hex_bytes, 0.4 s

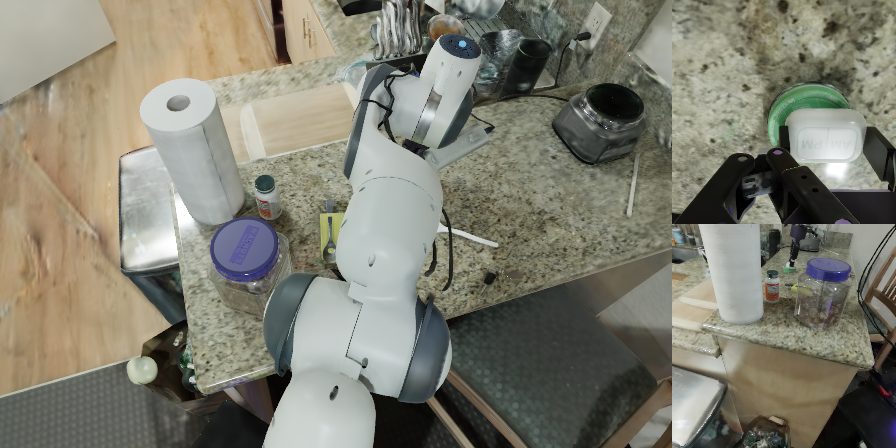R 169 764 647, -8 99 12, -84 0 -54, 57. Camera 804, 0 84 54, 100 0 0

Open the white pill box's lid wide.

8057EA78D80957A7FCCED
